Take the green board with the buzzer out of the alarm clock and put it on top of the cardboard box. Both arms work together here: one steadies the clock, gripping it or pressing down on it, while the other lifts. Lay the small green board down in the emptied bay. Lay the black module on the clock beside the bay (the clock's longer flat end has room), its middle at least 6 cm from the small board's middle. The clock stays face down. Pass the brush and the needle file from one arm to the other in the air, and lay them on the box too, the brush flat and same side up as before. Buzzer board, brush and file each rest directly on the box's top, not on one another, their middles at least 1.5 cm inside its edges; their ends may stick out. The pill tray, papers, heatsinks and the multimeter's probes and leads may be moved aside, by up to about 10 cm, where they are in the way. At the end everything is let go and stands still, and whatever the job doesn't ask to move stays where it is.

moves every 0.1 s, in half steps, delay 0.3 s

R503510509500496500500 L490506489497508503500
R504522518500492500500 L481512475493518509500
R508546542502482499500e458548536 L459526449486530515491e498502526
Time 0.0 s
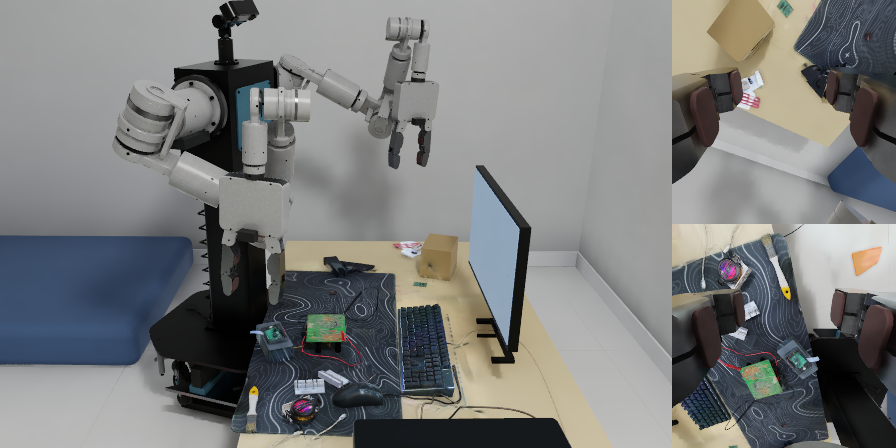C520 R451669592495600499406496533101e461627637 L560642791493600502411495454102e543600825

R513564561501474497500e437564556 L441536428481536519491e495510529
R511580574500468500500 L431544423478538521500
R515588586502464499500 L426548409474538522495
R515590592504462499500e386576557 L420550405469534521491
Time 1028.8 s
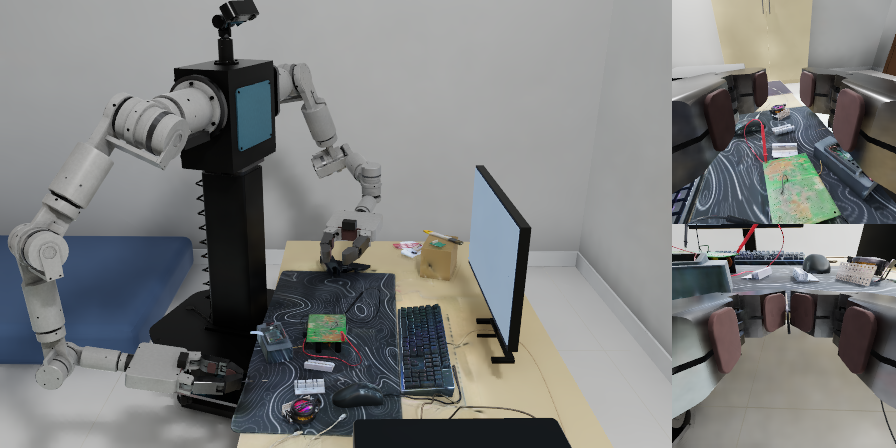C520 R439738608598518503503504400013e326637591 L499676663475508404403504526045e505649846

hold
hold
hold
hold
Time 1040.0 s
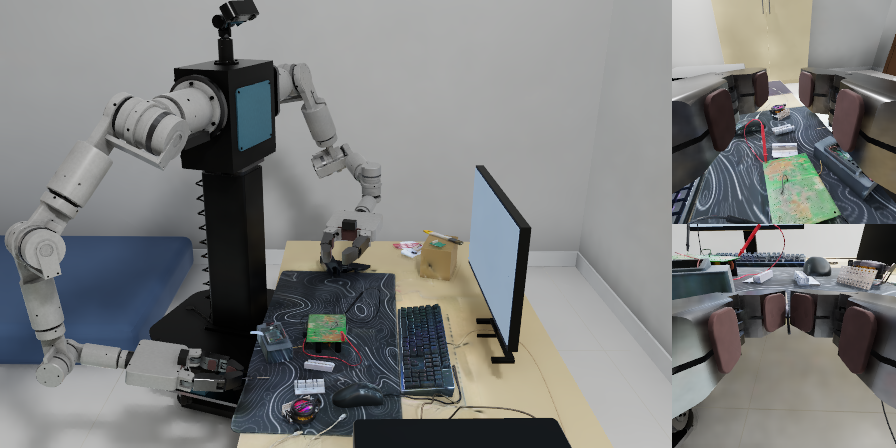C520 R439736608598518504503504400013e325636590 L499676663475508404403504526045e505649846

hold
hold
hold
hold
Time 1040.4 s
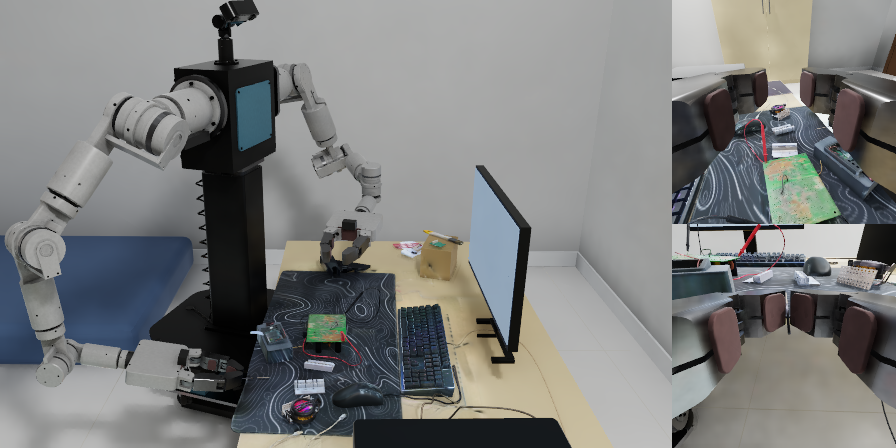C520 R439736608598518504503504400013e325636590 L499676663475508404403504526045e505649846

hold
hold
hold
hold
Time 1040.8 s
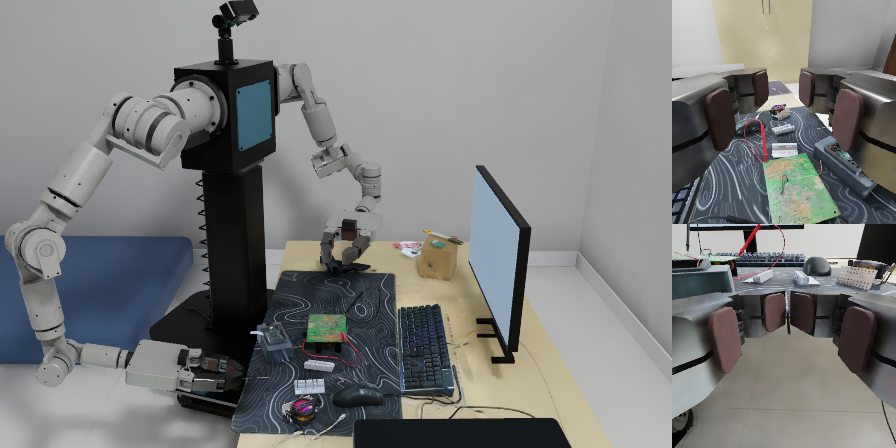C520 R439736608598518504503504400013e325636590 L499676663475508404403504526045e505649846

hold
hold
hold
hold
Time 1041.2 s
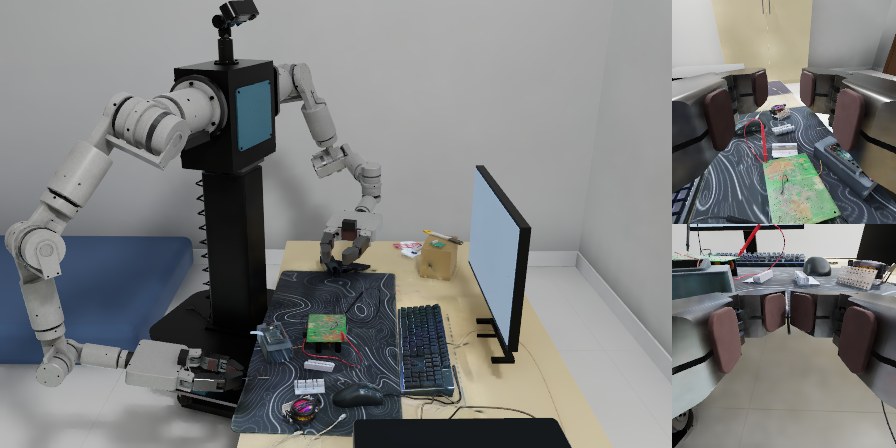C520 R439736608598518504503504400013e325636590 L499676663475508404403504526046e505649846

hold
hold
hold
hold
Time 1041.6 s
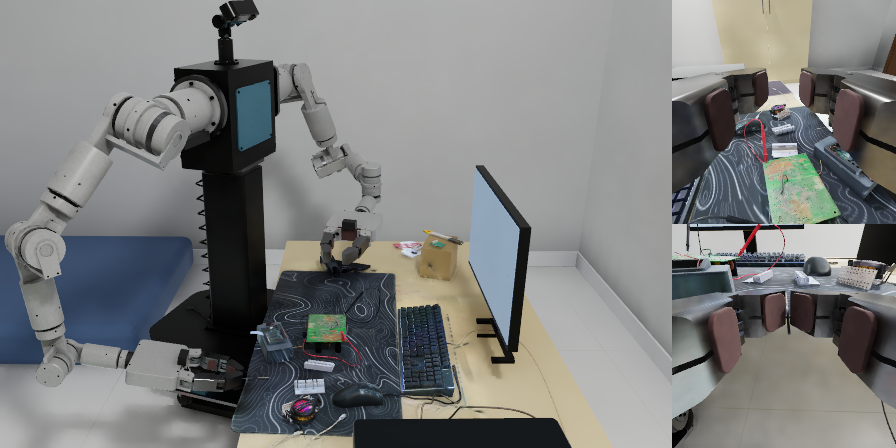C520 R439736608598518504503504400013e325636590 L499676663475508404403504526045e505649846

hold
hold
hold
hold
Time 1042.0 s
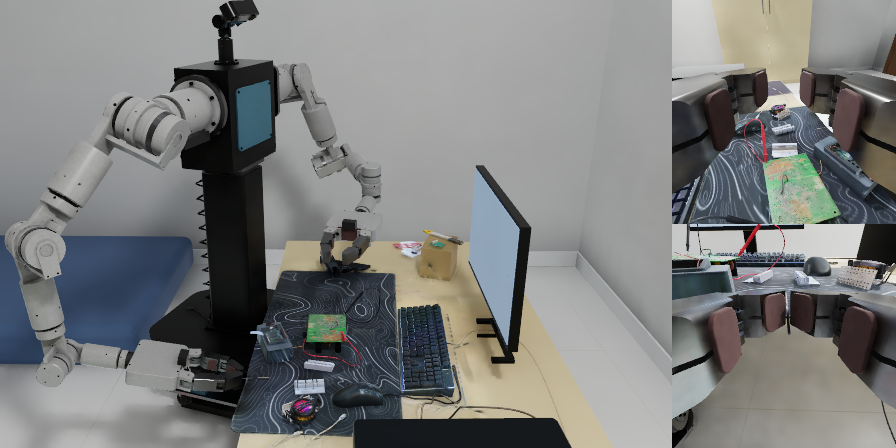C520 R439736608598518504503504400013e325636590 L499676663475508404403504526046e505649846

hold
hold
hold
hold
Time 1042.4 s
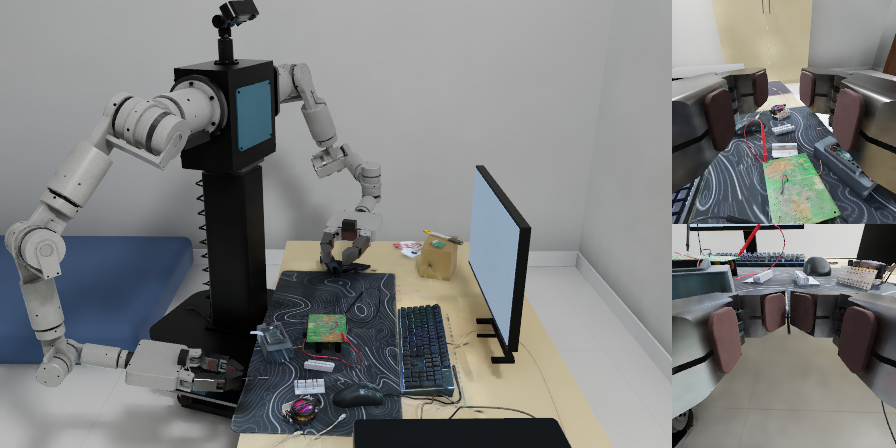C520 R439736608598518504503504400013e325636590 L499676663475508404403504526045e505649846

hold
hold
hold
hold
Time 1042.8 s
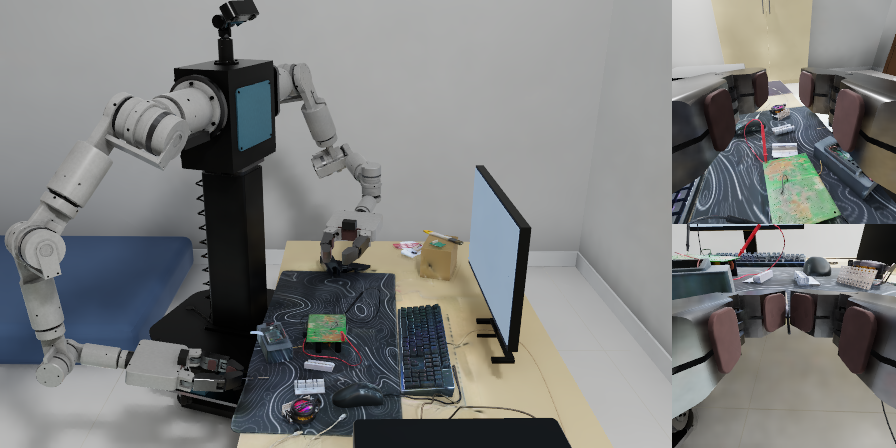C520 R439736608598518504503504400013e325636590 L499676663475508404403504526046e505649846

hold
hold
hold
hold
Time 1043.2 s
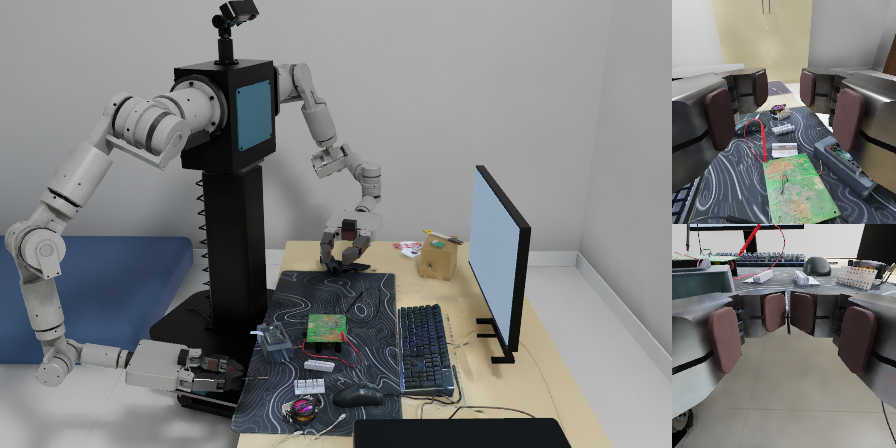C520 R439736608598518504503504400013e325636590 L499676663475508404403504526045e505649846

hold
hold
hold
hold
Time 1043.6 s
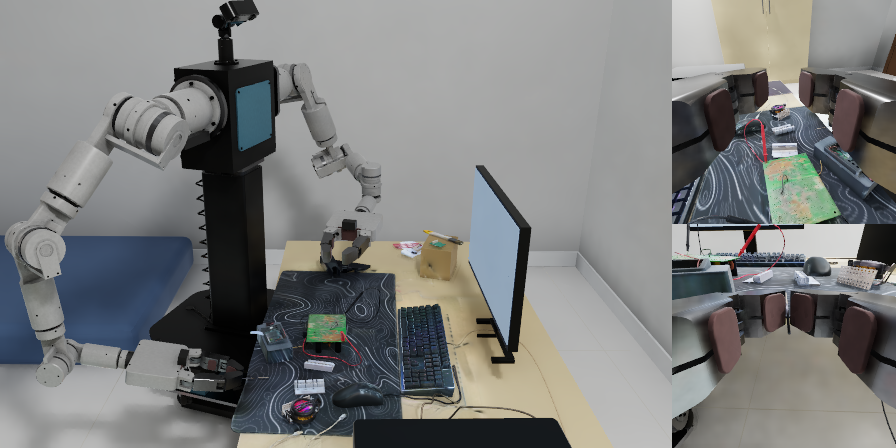C520 R439736608598518504503504400013e325636590 L499676663475508404403504526045e505649846

hold
hold
hold
hold
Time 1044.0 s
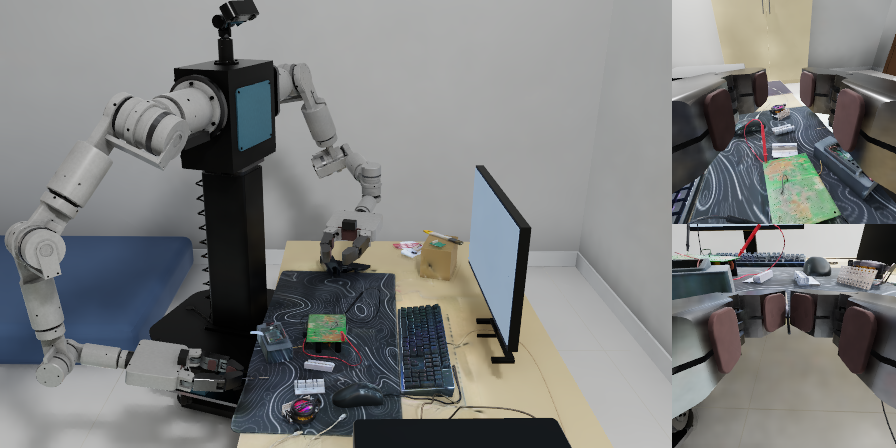C520 R439736608598518504503504400013e325636590 L499676663475508404403504526045e505649846

hold
R503492501
R506482500
R511472500
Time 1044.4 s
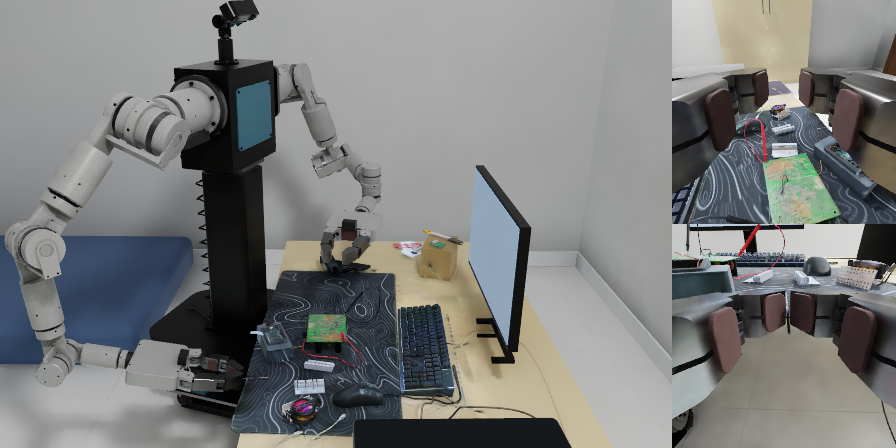C520 R439736608598518504503504400013e324635590 L499676663475508404403504526045e505649846

R513466500
R519460500
R525456500
R527452497
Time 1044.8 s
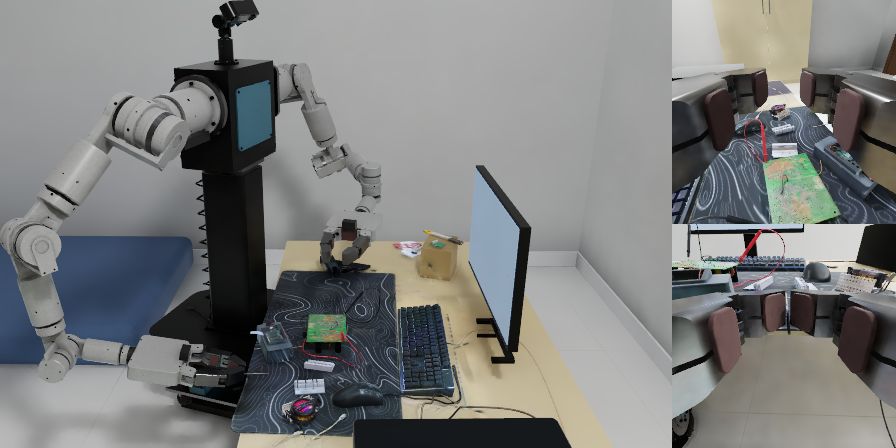C520 R441732608598518504503504400013e323632588 L499676663475508404403504526046e505649846

R528452495500496500500
R528454488500492500500
R528456482500490500500
R527456476500488500500
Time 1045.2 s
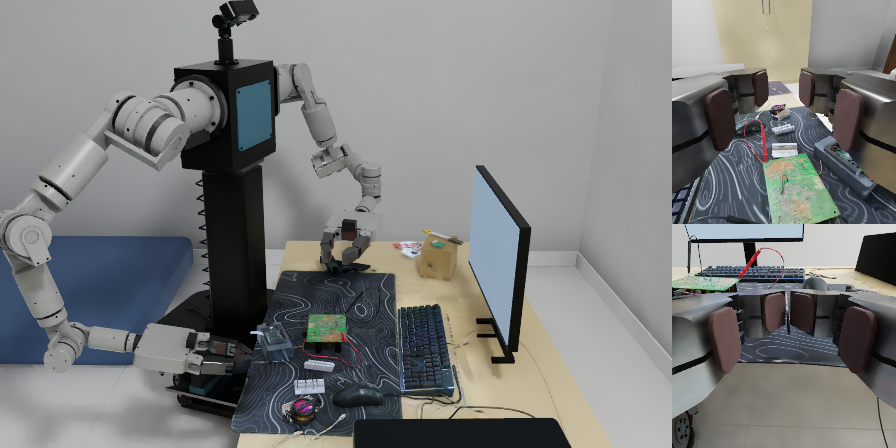C520 R446723608598518504503504400013e321625582 L499676663475508404403504526045e505649846

R527456474500486500500
R526458472498484501500
R526458472498484501500
R527458469498484501500
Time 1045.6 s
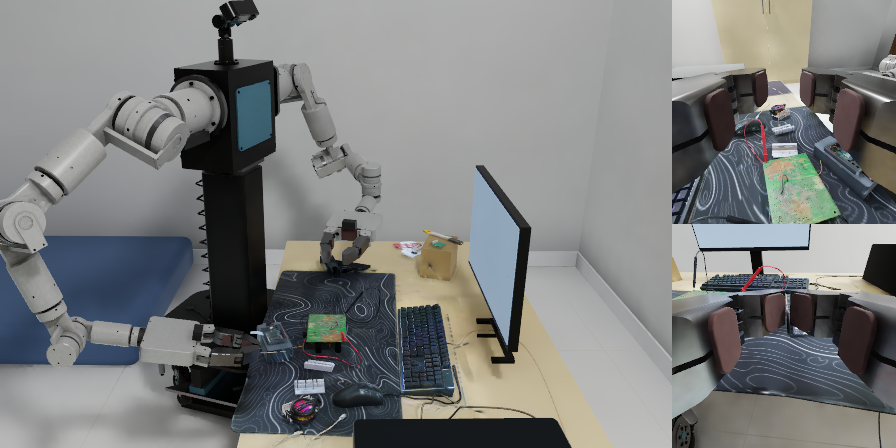C520 R452714604598518511511504401013e323617572 L499676663475508404403504526046e505649846

R528458471498484501500
R529456473498484501500
R530456477498482501500
R533456484497478499500
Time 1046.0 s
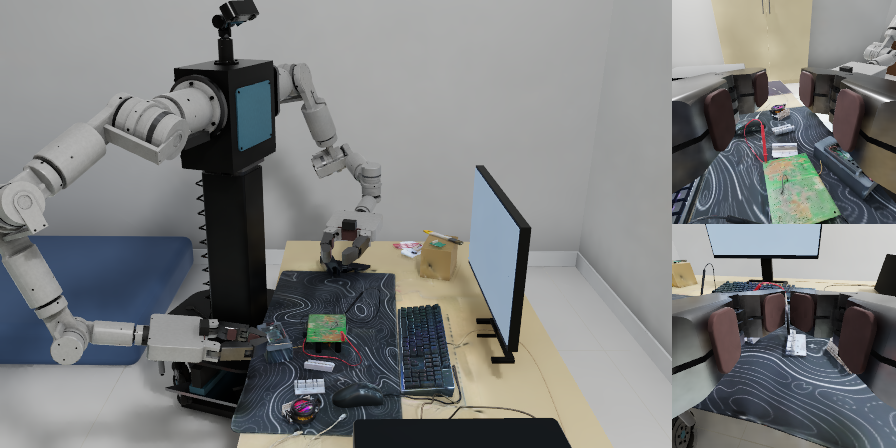C520 R458705598596519522522504403013e327607561 L499676663475508404403504526045e505649846

R534456488497476499500
R537456498500476500500
R541458507499474498500
R540462518497472499500
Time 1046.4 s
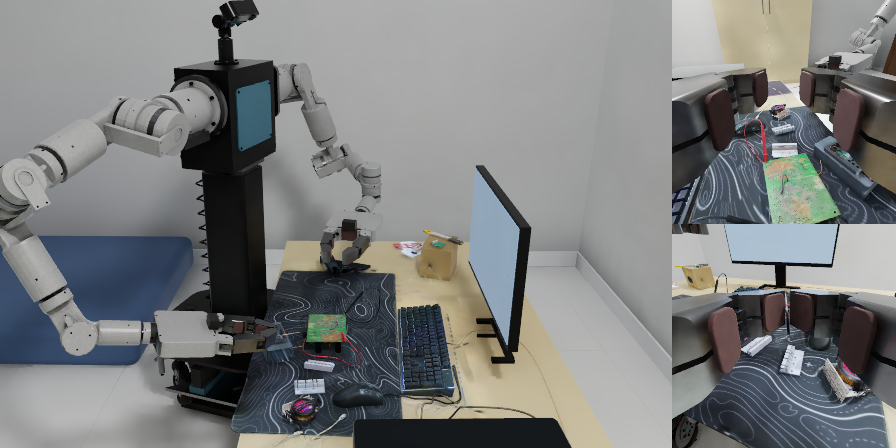C520 R464696595591520536536504407013e332599554 L499676663475508404403504526046e505649846

R538464525497472499500
R536468530499474496500
R535472534499476496500
R534478541499476498500
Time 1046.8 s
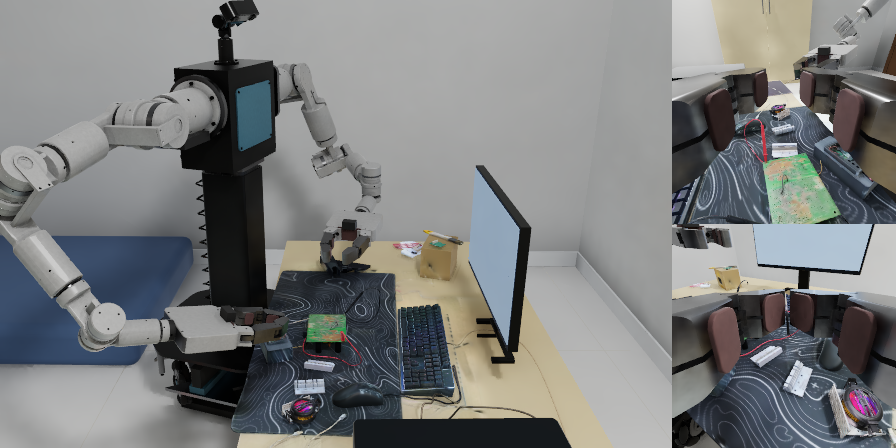C520 R470690599582521554554505416013e337598550 L499676663475508404403504526045e505649846

R532478544499476498500
R532480544499476498500
R531482546501478497500
R529484547501478497500
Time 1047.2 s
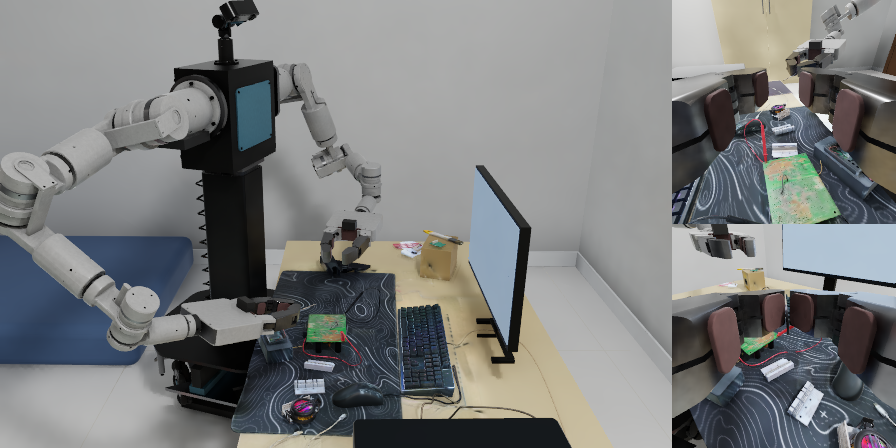C520 R476685606571521568568504427013e343604549 L499676663475508404403504526045e505649846

R527484548499478498500
R529484547499478498500
R529484547501478497500
R530484549501478497500
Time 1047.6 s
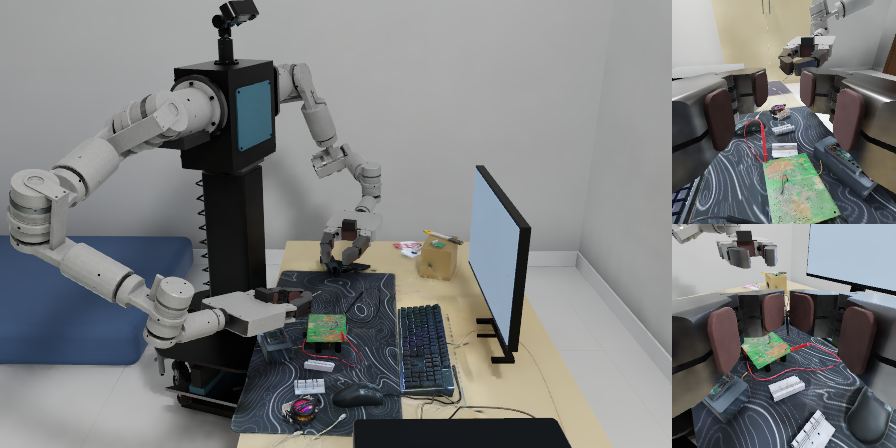C520 R482682616558520579580504440013e352614548 L499676663475508404403504526045e505649846

R528484550499476498500
R528484550500476500500
R530484549502478499500
R525488542501482497500
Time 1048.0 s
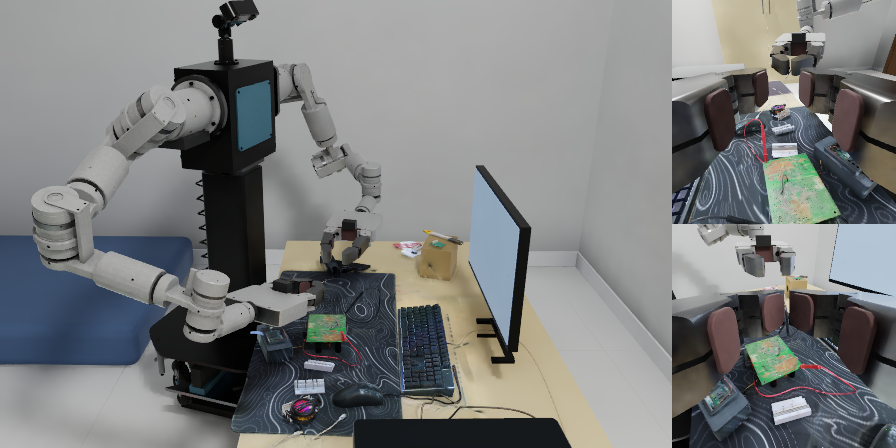C520 R486679626545520587589504454013e365622548 L499676663475508404403504526045e505649846

R520490533499486498500
R510494518500492500500
R505496507
hold
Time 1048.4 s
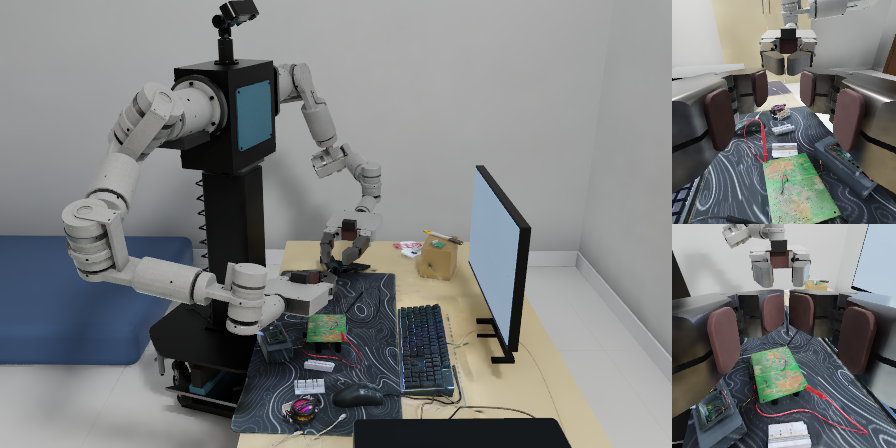C520 R491677635532519593594503467013e380628549 L499676663475508404403504526046e505649846

hold
hold
hold
hold
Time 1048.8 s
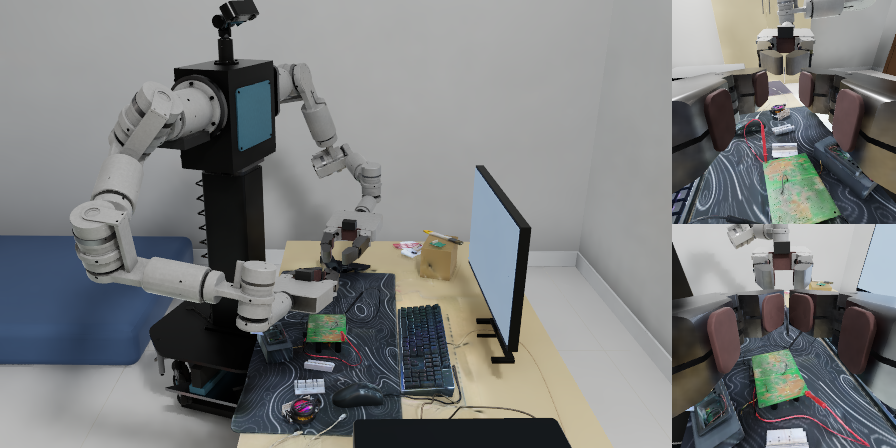C520 R492676637529519594595503469013e384629549 L499676663475508404403504526045e505649846

hold
hold
hold
hold
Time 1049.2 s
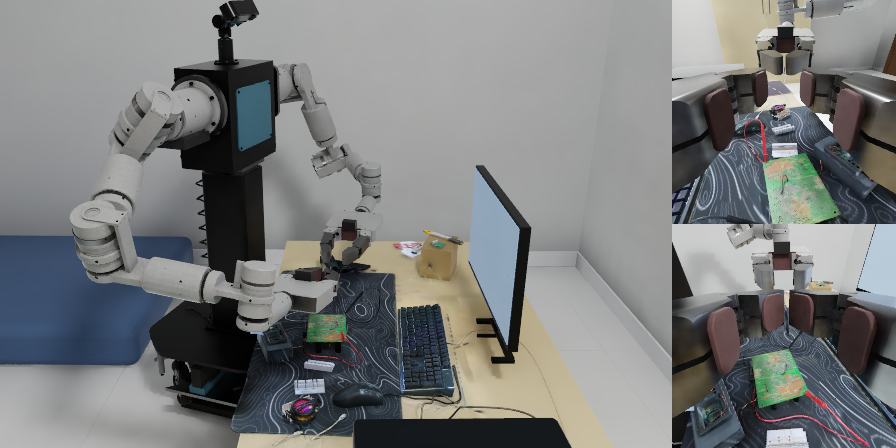C520 R492676637529519594595503469013e384629549 L499676663475508404403504526046e505649846

hold
hold
hold
hold
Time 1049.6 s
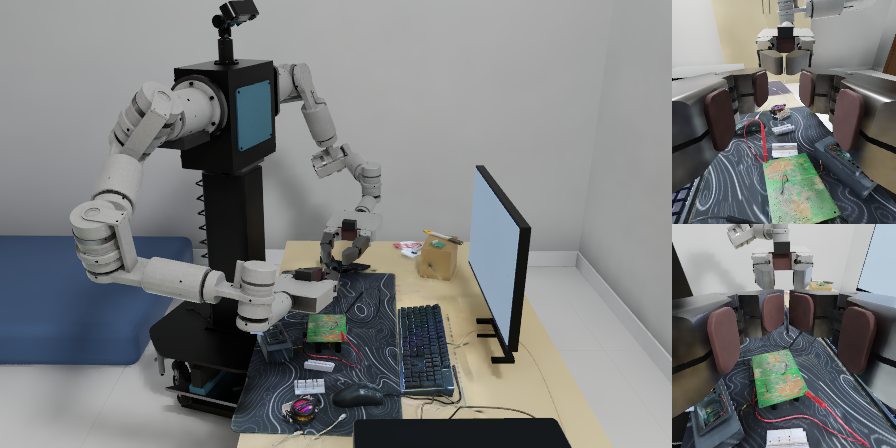C520 R492676637529519594595503469013e384629549 L499676663475508404403504526045e505649846

hold
hold
hold
hold
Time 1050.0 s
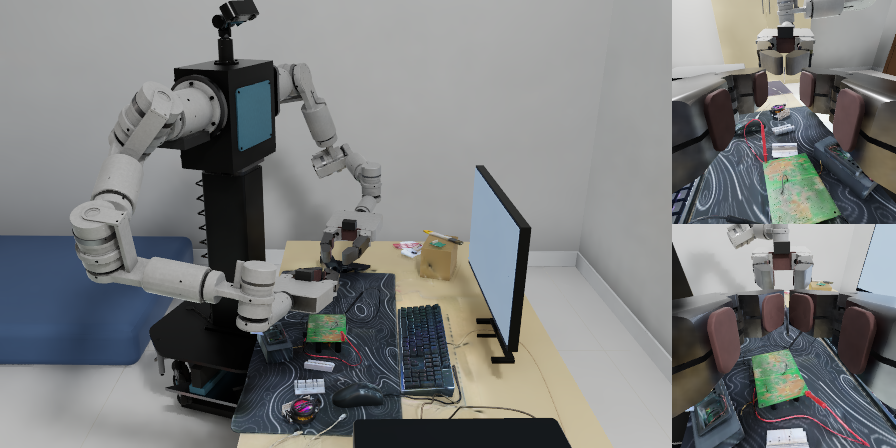C520 R492676637529519594595503469013e384629549 L499676663475508404403504526046e505649846

hold
hold
hold
hold
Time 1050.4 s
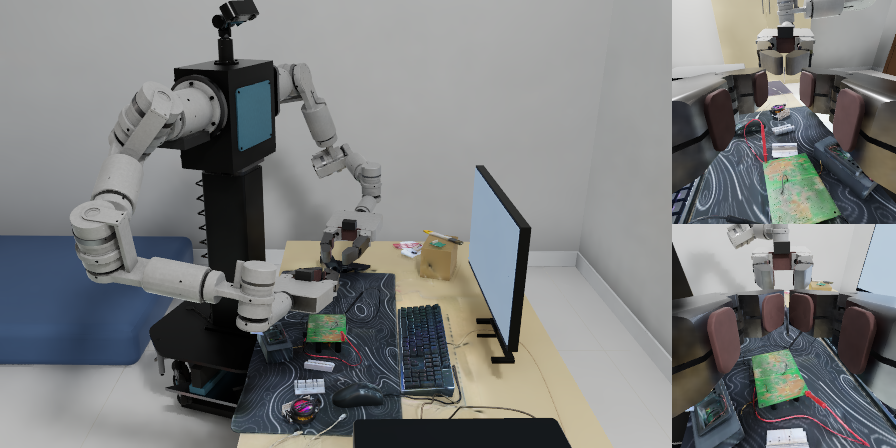C520 R492676637529519594595503469013e384629549 L499676663475508404403504526045e505649846

hold
hold
hold
hold
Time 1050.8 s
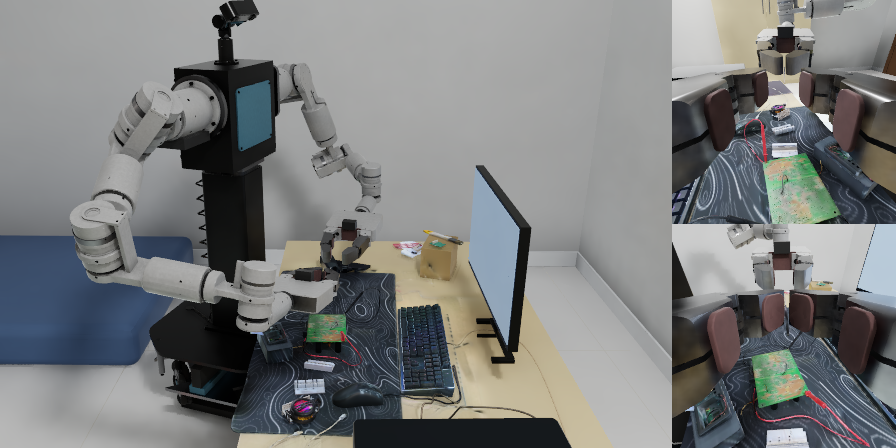C520 R492676637529519594595503469013e384629549 L499676663475508404403504526046e505649846

hold
hold
hold
hold
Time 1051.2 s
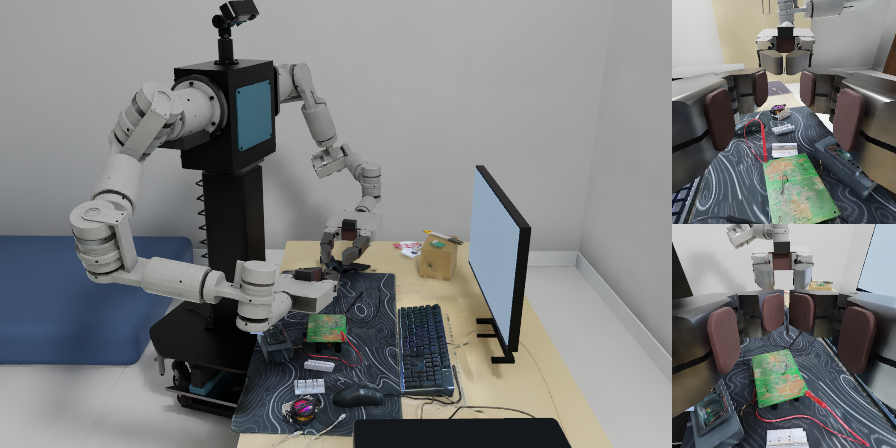C520 R492676637529519594595503469013e384629549 L499676663475508404403504526045e505649846

hold
hold
hold
hold
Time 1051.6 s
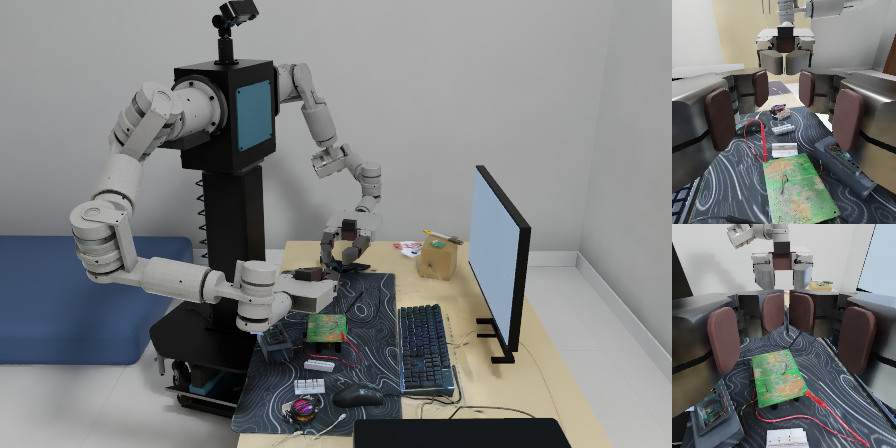C520 R492676637529519594595503469013e384629549 L499676663475508404403504526045e505649846

hold
hold
hold
hold
